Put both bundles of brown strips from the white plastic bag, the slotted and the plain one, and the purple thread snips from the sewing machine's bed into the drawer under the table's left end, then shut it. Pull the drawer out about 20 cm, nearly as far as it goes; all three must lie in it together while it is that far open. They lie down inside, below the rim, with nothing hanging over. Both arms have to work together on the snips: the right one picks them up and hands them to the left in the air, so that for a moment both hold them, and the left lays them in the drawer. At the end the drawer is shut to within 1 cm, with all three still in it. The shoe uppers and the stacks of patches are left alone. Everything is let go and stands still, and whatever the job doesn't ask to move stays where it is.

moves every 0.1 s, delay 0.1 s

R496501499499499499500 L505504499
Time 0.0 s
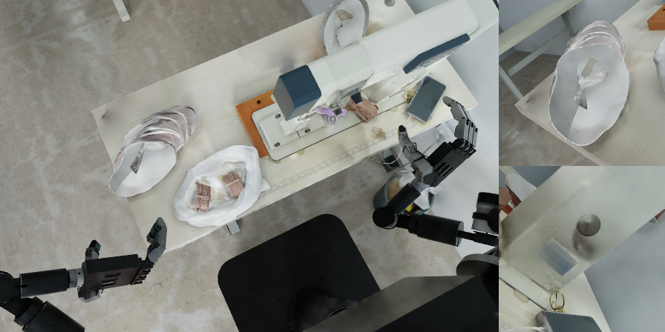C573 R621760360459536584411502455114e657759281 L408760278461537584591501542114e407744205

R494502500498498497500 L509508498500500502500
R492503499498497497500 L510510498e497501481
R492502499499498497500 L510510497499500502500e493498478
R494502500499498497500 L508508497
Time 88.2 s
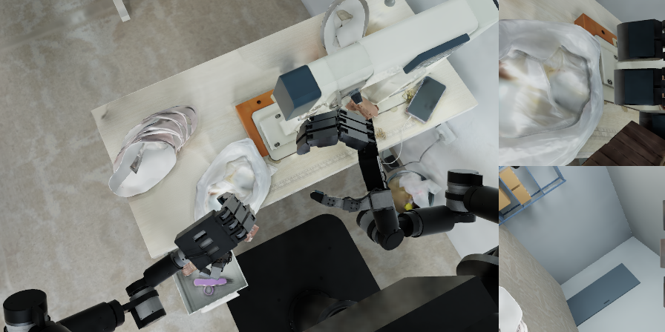C573 R530689303406530484523521405080e642759297 L490766285513588546524452584033e389712222

L501522467491493494500e510505516
L491528469490491497500e511505517
L481532472492490501500e512505518
L474534475492490505500e512505517
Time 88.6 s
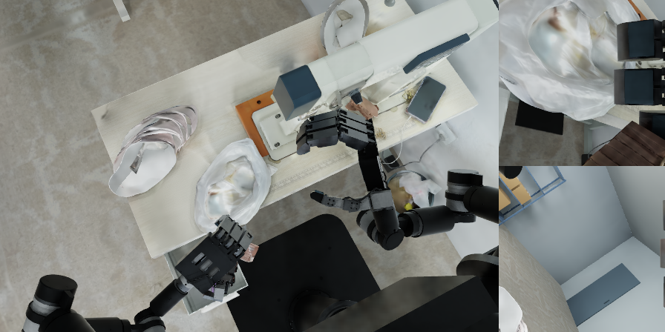C573 R530689303406530484523521405080e642759297 L487778272511592537511462592033e393714229

L469533478493490509500e511503516
L466529482495492510500e511503515
L469523486497494510500e509502513
L475516491499495509500e507502509
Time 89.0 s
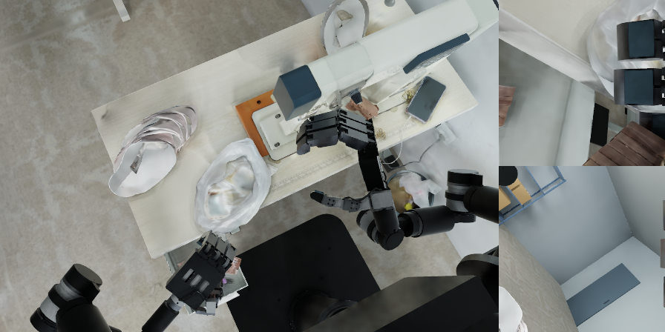C573 R530689303406530484523521405080e642759297 L472791263492595530504470595033e397715234

L485509495499497505500e504501505
L495503498e502500502
hold
hold
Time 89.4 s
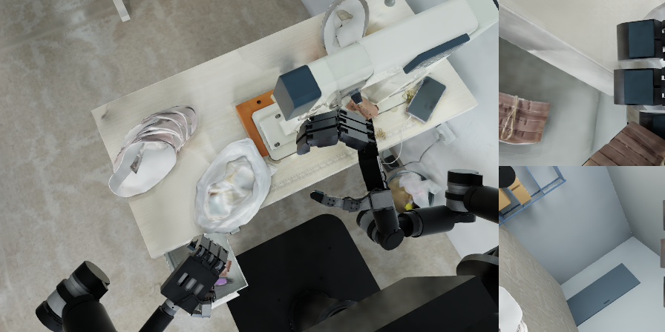C573 R530689303406530484523521405080e642759297 L469793262487595529503471596033e399716236

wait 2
L499506500
L499511500
L498513500
L499512500
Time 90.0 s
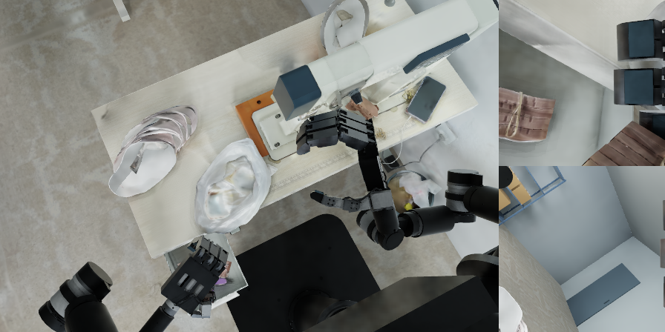C573 R530689303406530484523521405080e642759297 L468797262487595529503471596033e400718236

L499512500
L499513500
L499513500
L499513500
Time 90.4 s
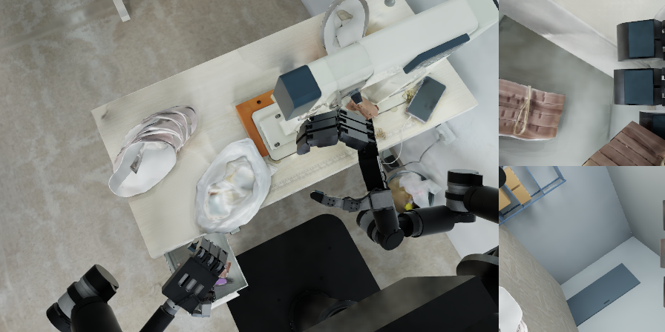C573 R530689303406530484523521405080e642759297 L468803262487595529503471596033e402722235

L499513500
L500512500
L500512500
L500513500
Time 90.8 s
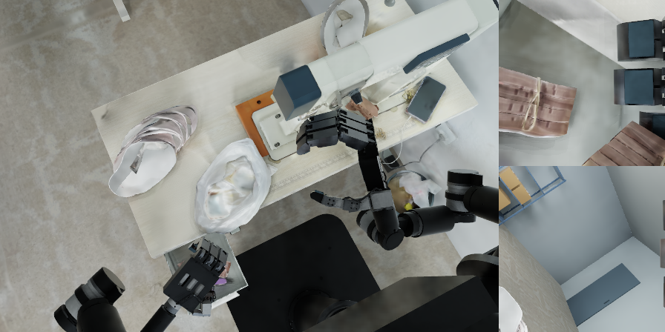C573 R530689303406530484523521405080e642759297 L467808262487595529503471596033e404726233

L500513500
L500513500
L500512499
L500512499
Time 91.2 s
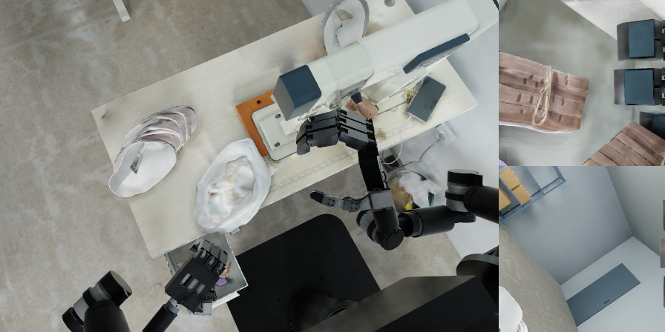C573 R530689303406530484523521405080e642759297 L467813262487595529503471596033e407730232

L500512500
L501511500
L501508499
L500506500
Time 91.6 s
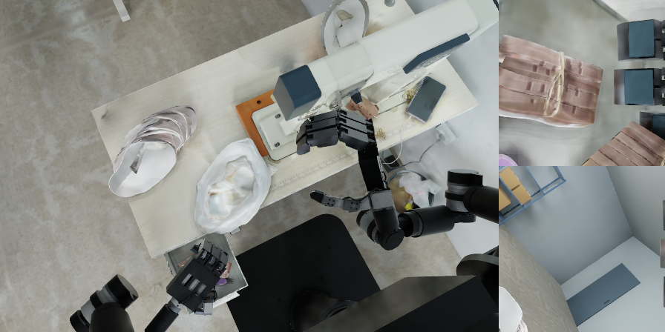C573 R530689303406530484523521405080e642759297 L467818262487595529503471596033e409733230

L500504500500500500520
L500502499500500500520
L500500498500500500521
L499500498500500500516
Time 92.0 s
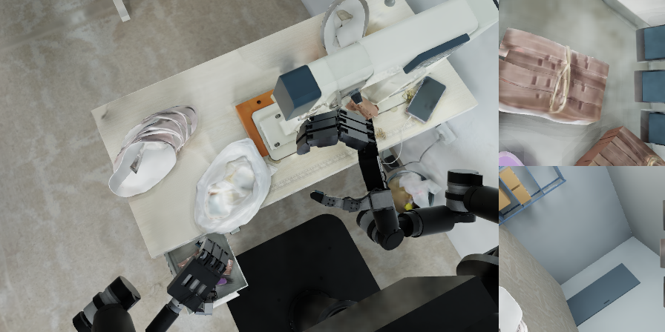C573 R530689303406530484523521405080e642759297 L468819261487595529503471596066e410734229

L499498499500500500506
L500497499
L500491500
L500484500
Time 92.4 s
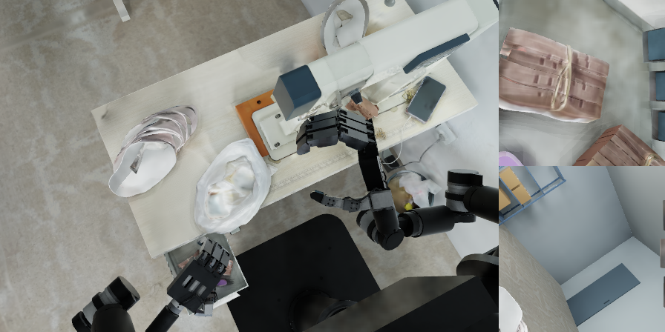C573 R530689303406530484523521405080e642759297 L468817261488595529503472596070e408732230

L499474501
L500466501
L499456502500500500512
L499449501500500500512
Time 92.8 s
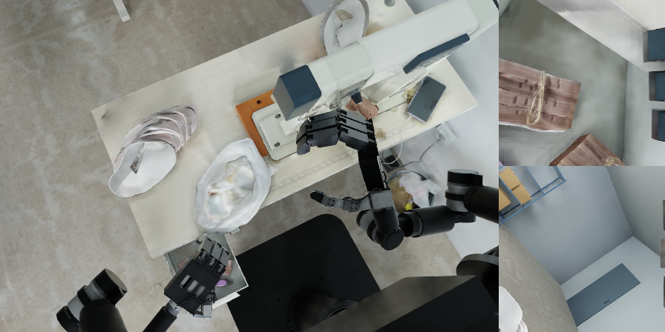C573 R530689303406530484523521405080e642759297 L468802261487595529503471596079e403723234

L503454506500496499513
L507462511499493497512
L512464515498489495500
L516464519498485495500
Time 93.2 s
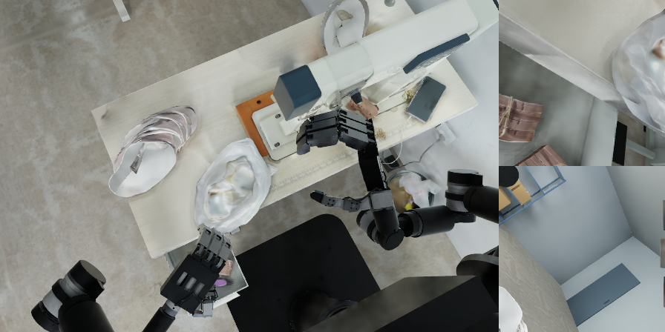C573 R530689303406530484523521405080e642759297 L470784265488596526492473596092e398713237

L518464519497485494500
L517465518497485493500
L517464518497484493500
L518464519497485493500
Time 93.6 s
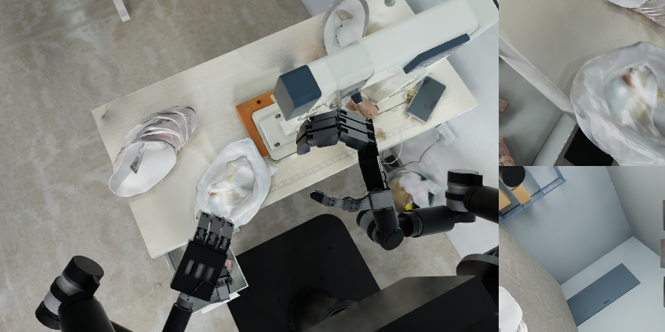C573 R530689303406530484523521405080e642759297 L478768273491597520467478592092e400714238

L511481510498492496500
L503496501
hold
hold
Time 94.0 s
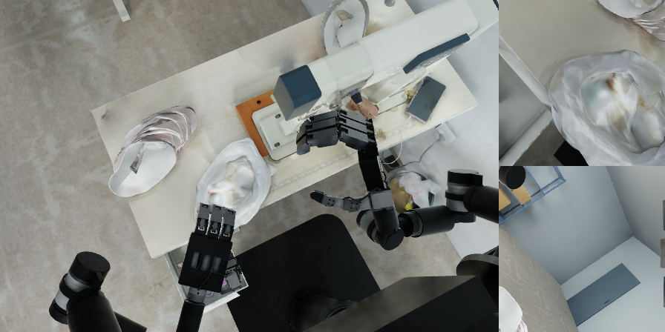C573 R530689303406530484523521405080e642759297 L481763276493598518460481590092e405718240

hold
L503503504499496498500
L507506508498492497500
L509507509498492497500
L508507508499492497500
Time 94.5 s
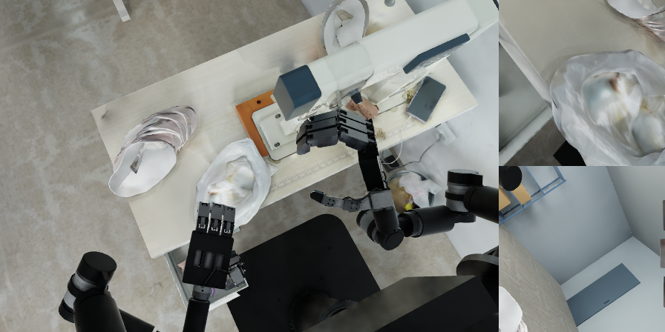C573 R530689303406530484523521405080e642759297 L483765279495599515452484586092e409722240

L508507508499492497500
L509507508498492496500
L508507508498491496500
L508507507499492497500e523511504
